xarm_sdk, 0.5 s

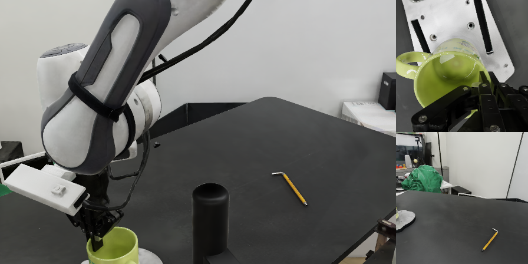R 462 235 118, -1 -2 -100, 96 28 -2, 6. Camera -108 513 625, 66 -61 -43, -68 -74 0
arm.set_servo_cartesian([461.5, 235.1, 118.2, -178.9, 0.7, 106.5])
arm.set_gripper_position(58)

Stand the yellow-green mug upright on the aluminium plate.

arm.set_servo_cartesian([466.8, 236.9, 102.0, -179.7, 0.4, 104.9])
arm.set_gripper_position(0)
